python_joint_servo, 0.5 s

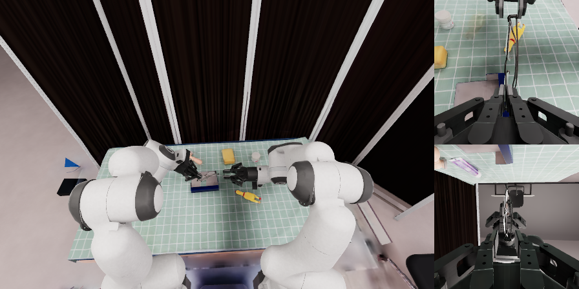R joints -24 19 20 -137 85 101 -20, 470 -38 195, 9 99 -9, -100 9 0, 24. L joints 13 8 -14 -134 -53 124 84, 484 109 164, -5 -68 -73, -100 5 3, 3. Camera -116 9 1125, 65 0 -76, -2 -100 -2
right.servo_j([-0.414, 0.338, 0.349, -2.392, 1.489, 1.756, -0.353])
right.gripper.move(0.024)
left.servo_j([0.222, 0.140, -0.247, -2.333, -0.919, 2.172, 1.464])
left.gripper.move(0.003)

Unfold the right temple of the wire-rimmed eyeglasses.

right.servo_j([-0.388, 0.351, 0.369, -2.384, 1.523, 1.781, -0.354])
left.servo_j([0.223, 0.144, -0.246, -2.329, -0.914, 2.172, 1.461])
left.gripper.move(0.000)
